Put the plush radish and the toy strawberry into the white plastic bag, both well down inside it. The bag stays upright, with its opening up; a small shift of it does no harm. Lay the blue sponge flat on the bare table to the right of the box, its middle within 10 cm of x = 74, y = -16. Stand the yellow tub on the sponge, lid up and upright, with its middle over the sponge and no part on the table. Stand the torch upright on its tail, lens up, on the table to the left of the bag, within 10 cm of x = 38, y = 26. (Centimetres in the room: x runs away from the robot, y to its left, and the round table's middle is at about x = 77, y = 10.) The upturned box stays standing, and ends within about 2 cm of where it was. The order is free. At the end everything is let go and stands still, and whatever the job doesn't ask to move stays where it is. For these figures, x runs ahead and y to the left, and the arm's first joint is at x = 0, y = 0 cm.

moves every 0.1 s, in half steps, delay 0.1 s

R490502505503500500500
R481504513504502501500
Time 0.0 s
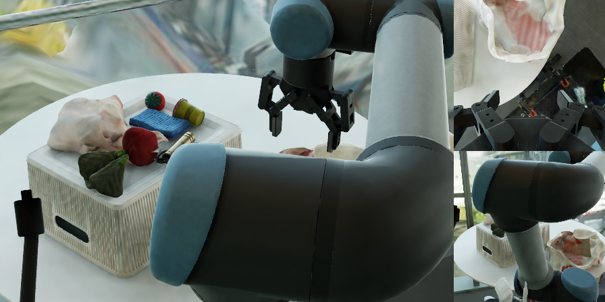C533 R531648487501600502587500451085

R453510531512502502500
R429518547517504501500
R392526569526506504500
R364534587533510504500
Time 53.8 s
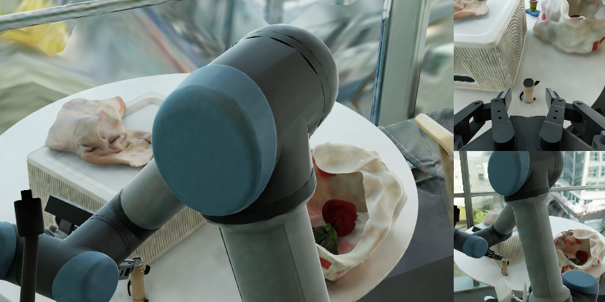C533 R456699479542564565584500446051

hold
hold
hold
hold
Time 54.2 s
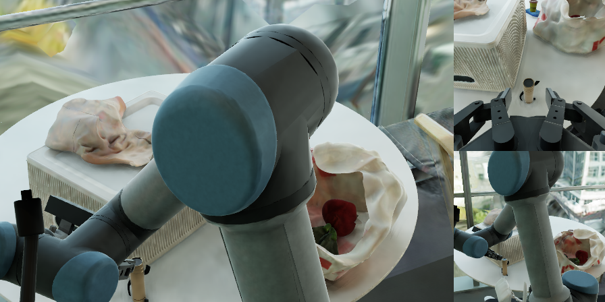C533 R456699479542564565584500446051

hold
hold
hold
hold
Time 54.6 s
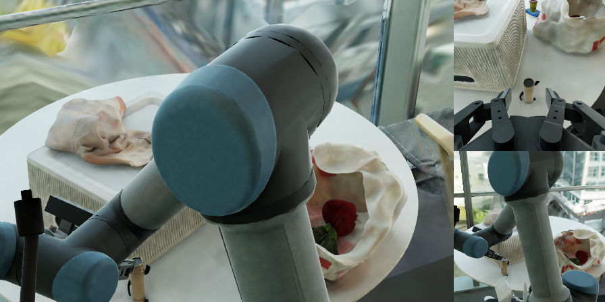C533 R456700479542564565584500446051

done
